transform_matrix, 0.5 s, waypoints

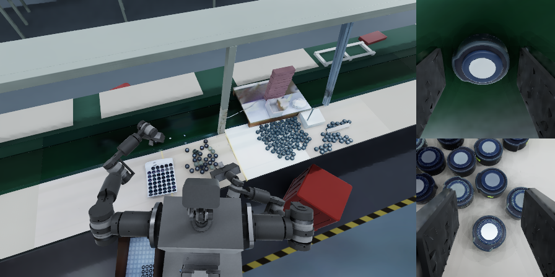R 395 -85 58, 59 27 -77, 42 -91 0, 37. L 604 347 10, 24 -4 -97, 20 98 1, 43. Camera -134 -15 1278, 52 0 -86, 2 -100 1
right matrix: 0.692 0.423 0.585 0.395 0.326 -0.906 0.269 -0.085 0.644 0.004 -0.765 0.058; gripper: 0.037
left matrix: -0.950 0.198 0.241 0.604 0.193 0.980 -0.042 0.347 -0.245 0.006 -0.970 0.010; gripper: 0.043

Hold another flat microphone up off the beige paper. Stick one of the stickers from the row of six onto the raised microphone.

right matrix: 0.692 0.423 0.585 0.395 0.326 -0.906 0.270 -0.085 0.644 0.004 -0.765 0.058; gripper: 0.036
left matrix: -0.963 0.177 0.204 0.594 0.173 0.984 -0.040 0.345 -0.208 -0.003 -0.978 0.037; gripper: 0.032
